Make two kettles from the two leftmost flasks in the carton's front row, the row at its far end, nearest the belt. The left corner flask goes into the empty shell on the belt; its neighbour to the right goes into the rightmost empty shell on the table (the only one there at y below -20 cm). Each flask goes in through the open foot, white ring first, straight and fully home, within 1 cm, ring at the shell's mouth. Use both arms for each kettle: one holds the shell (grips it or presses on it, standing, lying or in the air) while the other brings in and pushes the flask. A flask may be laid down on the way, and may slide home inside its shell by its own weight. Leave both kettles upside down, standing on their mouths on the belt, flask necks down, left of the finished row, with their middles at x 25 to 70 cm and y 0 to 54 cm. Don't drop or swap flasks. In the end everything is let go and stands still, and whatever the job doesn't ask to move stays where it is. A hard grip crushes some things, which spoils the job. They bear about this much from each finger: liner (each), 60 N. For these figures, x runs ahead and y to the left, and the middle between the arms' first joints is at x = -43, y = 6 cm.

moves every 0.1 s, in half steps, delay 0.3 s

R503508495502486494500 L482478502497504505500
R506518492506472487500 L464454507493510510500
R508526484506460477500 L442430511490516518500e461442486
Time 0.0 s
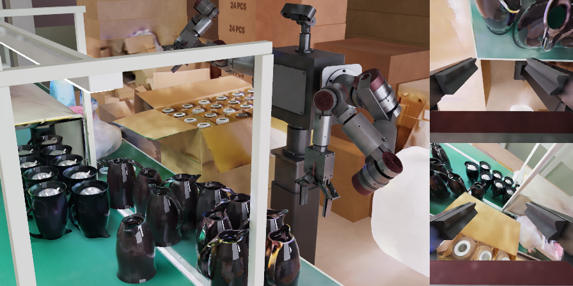C520 R443614796436561453425463555082e461601866 L577684585498600499442500582083e621637569

R510532482509452472500 L429416512488518521500e460426485
R513538480510446471500 L417418509488520525500
R515540481510444471500 L406428514488524528500
R524544485513444473500 L394450518491528528500
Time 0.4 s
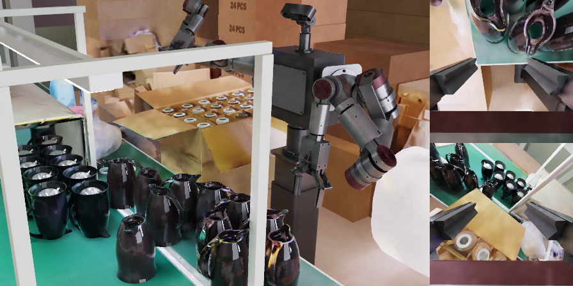C520 R444617794454568443411468533082e457609862 L569674587490599494449500586083e615631568

R531548490516444477500 L386466519493532529500e490484501
R538554494517442482500 L382482522494534530500e506500499
R544558499519442486500 L381490516496532531500
R552560499518442491500 L381498519497532529500
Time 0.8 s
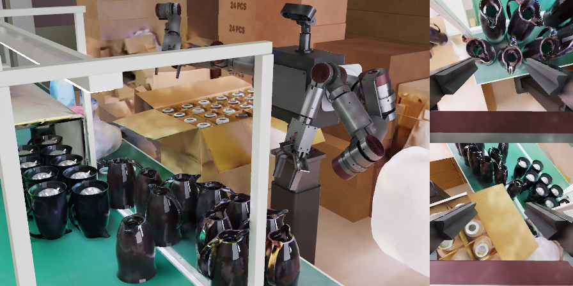C520 R449626790494579439402483488082e457615860 L549662590469595491467498594083e608625568

R553564500520442492500 L382500522497534529500
R560570497519442496500 L383508523499530526500
R565576493520442499500 L386514522500524524500
R574582487516440501492 L390528527504514519491
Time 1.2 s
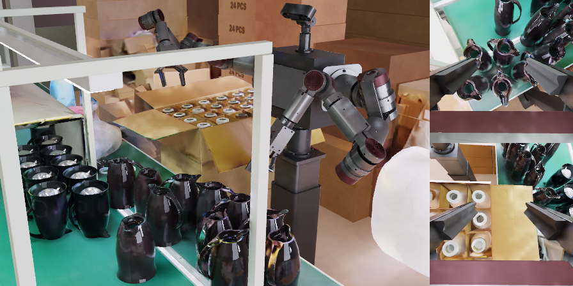C520 R459637788525584452418492444082e461606866 L524660594446584499493497600083e608628569

R578588485514440505492 L393540529507508514491
R576582484511442505490 L398552533508500510482
R571576485511446505494 L401560532510492507487
R545550494508468503500 L401566537512492508480
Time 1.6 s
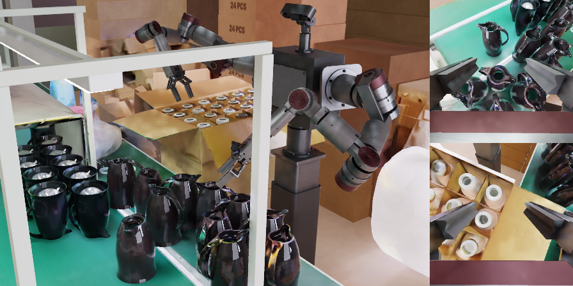C520 R472652784539588474451496413078e461586863 L500663598433574508509497600078e606636573

R521524502506486502500 L401566537512492508487
R504508501 L406564536511492505481
R501504503 L409558535511492505488
R498502503 L424546531509494504487
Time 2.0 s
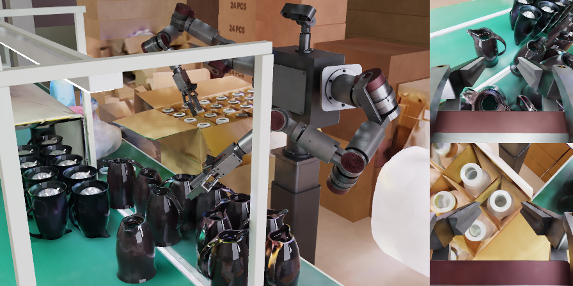C520 R484664781542590490479499402070e456575851 L479675603428569510505491599056e598643582

L436538527508496503494
L464518517
L489502509
L496496502
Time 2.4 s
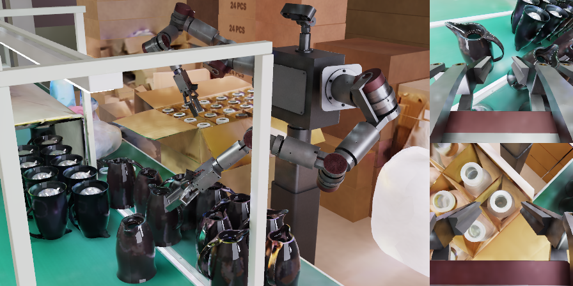C520 R484664781542590491481499402070e456574850 L462688609425566510499484599037e590647591

hold
hold
hold
hold
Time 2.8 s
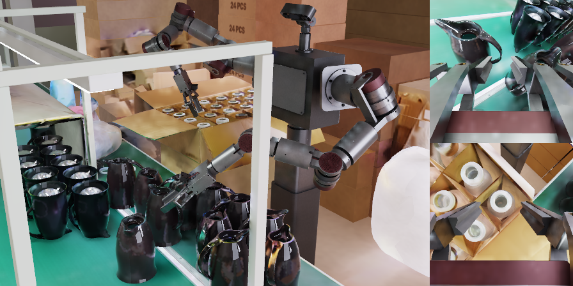C520 R484664781542591492481500402070e456574850 L459689610425565511499482598036e588647594

hold
hold
hold
R506510499 L490510501504496505500
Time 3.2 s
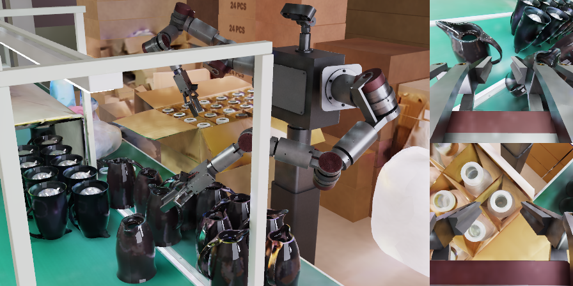C520 R484664781542591492481500402070e456574850 L459689610425565511499482598036e588647594

R508518498 L479522503508494510500
R510528499 L469538506512492511500
R513534499 L462544506515490513500
R514534500 L458544508514492512500
R513530499 L459542511510494509500
R510526499 L459532511506496506500
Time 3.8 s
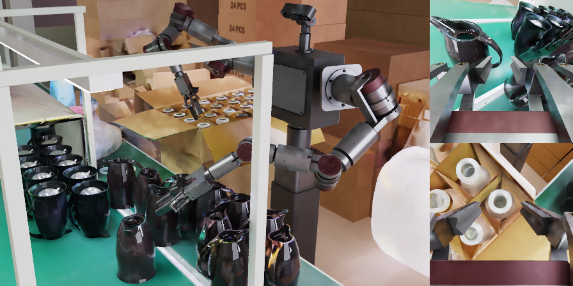C520 R486668780541591491481499402070e455574849 L453693610420559511496476597036e588650597

R510522499 L461528512503498502500
R510518499 L463518511503500502493
R510516499 L466514511502500501493
R507514500 L473510508502500501493
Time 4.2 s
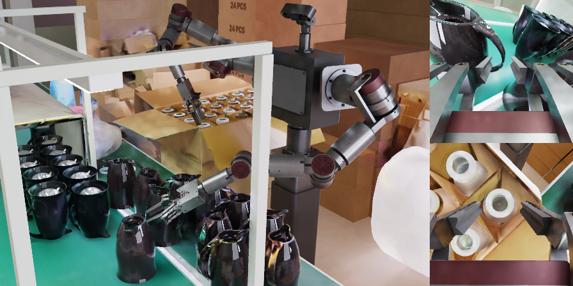C520 R488674780541591491481499402070e454575848 L445702611416554510493471595036e584652605

R504510501 L479504510
R502506501501500498460 L489502505503500499472
R502502501501500498460 L495498504503500499473
R502500501500500500460 L497498501500498500484
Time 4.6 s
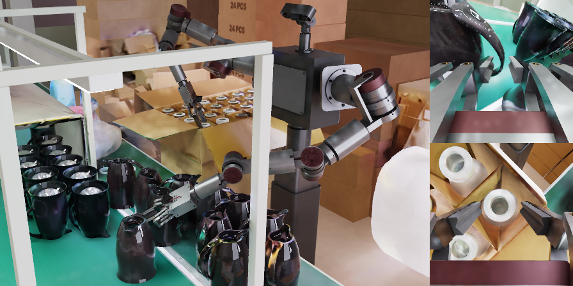C520 R489677779541591491481499402070e453575847 L440706612416553511494470595028e578648610

R500500500500500500460 L500500500500498500492
R500500500500500500460 L502502501500500500492
R502500501500500500460 L500500500503500499492
L500500500
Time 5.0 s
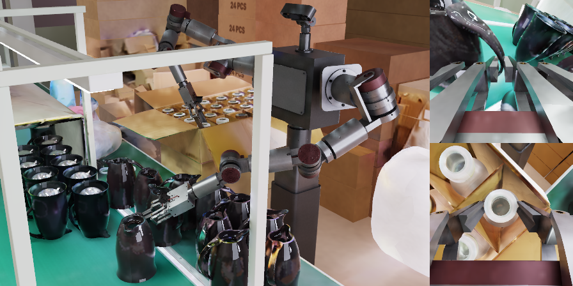C520 R490678780542590492481500402059e453575846 L438705612416552511493470595009e576647612

hold
hold
hold
hold
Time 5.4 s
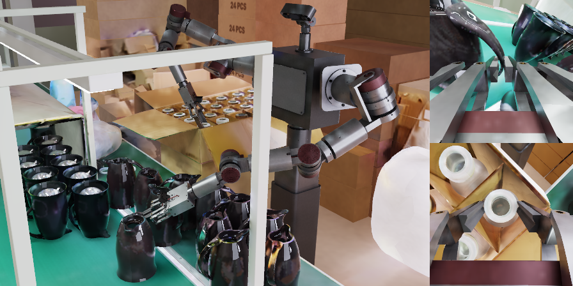C520 R490678780542590492481500402059e453575846 L438705613416552511494470595009e576647612

R500488500 L504490493
R500478500 L508478484499500502492
R499458497 L516482470498498503492
R499440497 L521488461498496503492
R499422497 L521504461496496502493
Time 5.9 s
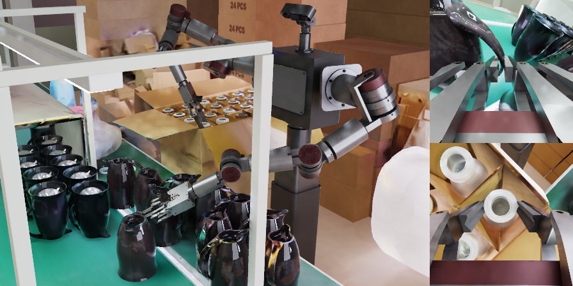C520 R490677780542591492481500402059e454575847 L439703613416552512493468594009e577647610

R499410497 L520514463496498502494
R499400497 L513524477499498502521
R498396496 L506530487500498500521
R493400481497504501490 L502518497500500500517
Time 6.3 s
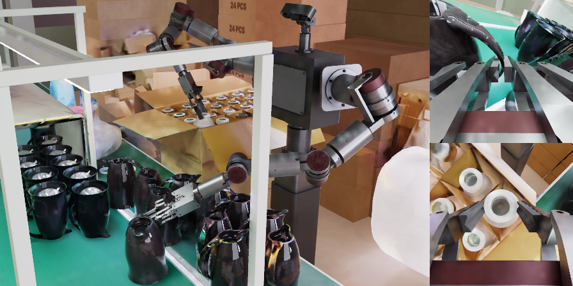C520 R490664780542590492481501402059e456573849 L442702606414551509491469595007e582650605

R490406469497508501490
R487426451499510502490 L503504499485502497500
R486442435501512503490 L507510500472502495500
R490464418501512503490 L521502505467504495500
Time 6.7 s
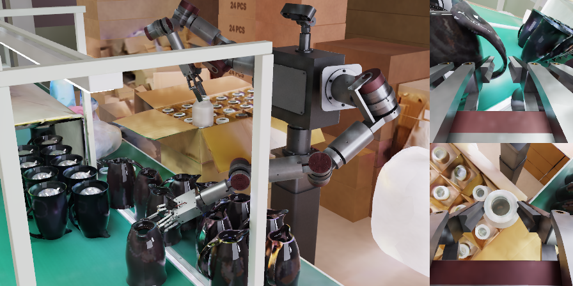C520 R489646779542590491479500402059e458569849 L444706603414551508490469595027e583651605

R492480408501512503490e486476421 L534496504470504494500
R499496401502512504490e483486411 L544482499480504494500
R502508397503510502490 L550470497488504492500
R504512401503508502490 L551458493494504491506
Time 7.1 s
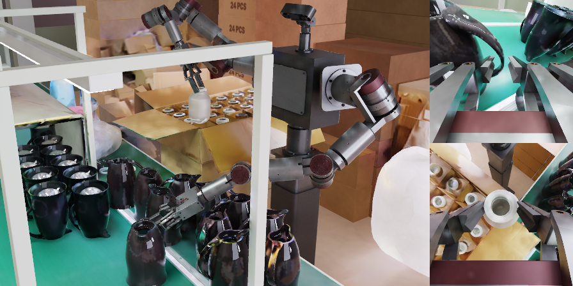C520 R486632763540591487469500405059e459560837 L446706605416554501491485598027e586654605

R504512404502510504490 L549452492499504490506
R505508421502508504490 L539454492499504490507
R505506436502506504490e495508436 L532454492499504490500
R502504465e490514464 L515472496499504494500
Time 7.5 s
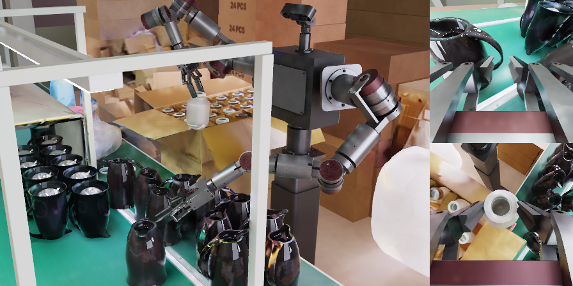C520 R486633743536592485461500408059e457557819 L456700605419559499493492599030e591655599

R501504491 L502488497
hold
hold
hold
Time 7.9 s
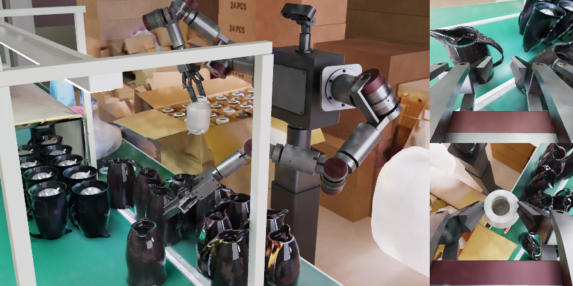C520 R487634732534593484457500410059e456558808 L462693604422563501495492600034e592652594

L488512499
L478524500
L467534506500498500500
L460540509
L456542511
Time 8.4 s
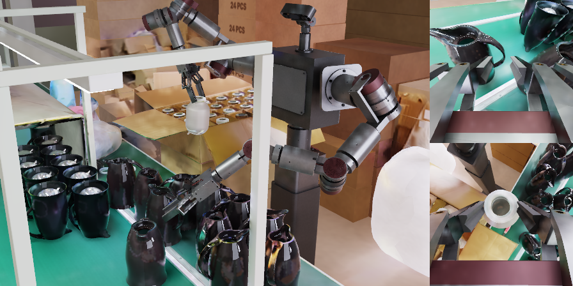C520 R486634732534593484457500410059e456558808 L460695603423563500494493600034e591651595

L456540509
L458534508502500501493
L461528508502500501493
L466522508500500500487
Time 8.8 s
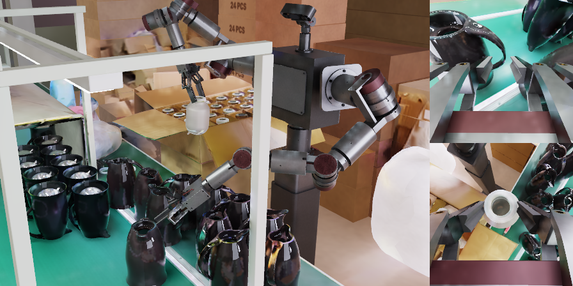C520 R486634732534593484457500410059e456558808 L453704603423563499493493599034e586651601

L468518508500500500492
L474512507500500500492
L479508505
L487502505501500503480
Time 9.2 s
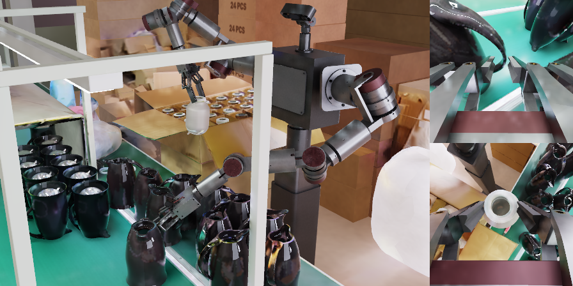C520 R486634732534593484457500410059e456558808 L445710604423564499493492599023e578648608

L494498506502500501482
L499500502500500500486
L499500502502500501487
L500500500500500500487
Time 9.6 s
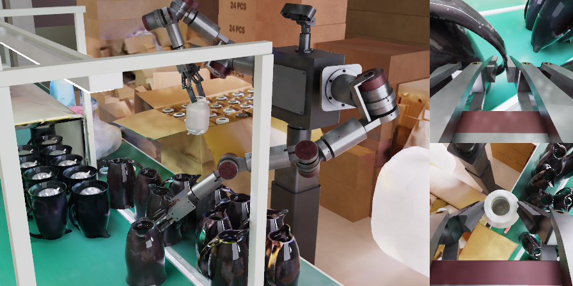C520 R486634732534593484457500410059e456558808 L442712604422563499494493600015e574645613

hold
hold
hold
hold
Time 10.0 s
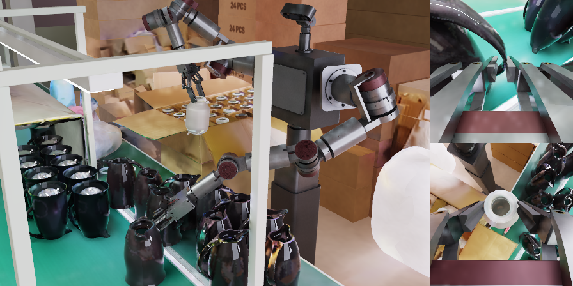C520 R486634732534593484457500410059e456558808 L442711605422563499494493600014e574645613

R492528487502500501490 L502488501
R483558474502500504490 L500476500
R477588465504498508490 L500458500497502505490
R474604460506498509490 L503444502494504508489
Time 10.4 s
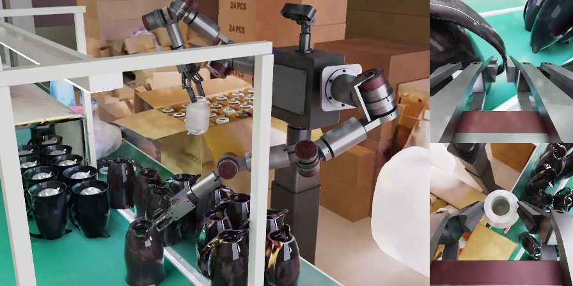C520 R486634732534593484457500410059e456558808 L442711605422563499494493600014e574645613

R473614458507500512490 L508432503488508514491
R471618457507500512490 L509422501485510519491
R477616465510498517490 L511416505479514524491
R483614474513498523490 L513410506478514529491
